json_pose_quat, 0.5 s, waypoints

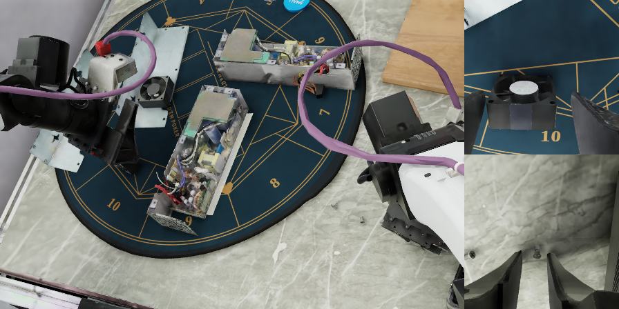R 242 -201 16, 23 -10 -97, -41 -91 -1, 20. L 340 281 56, 37 -16 -91, -40 -92 1, 74. Camera 5 -206 701, 42 36 -83, 19 -93 -31
{"right": {"position": [0.242, -0.201, 0.016], "rotation": [0.023, 0.970, -0.210, 0.124], "gripper": 0.020}, "left": {"position": [0.340, 0.281, 0.056], "rotation": [0.045, 0.958, -0.198, 0.201], "gripper": 0.074}}

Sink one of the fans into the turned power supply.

{"right": {"position": [0.240, -0.203, 0.021], "rotation": [0.028, 0.969, -0.210, 0.123]}, "left": {"position": [0.341, 0.282, 0.063], "rotation": [0.044, 0.958, -0.197, 0.202], "gripper": 0.042}}
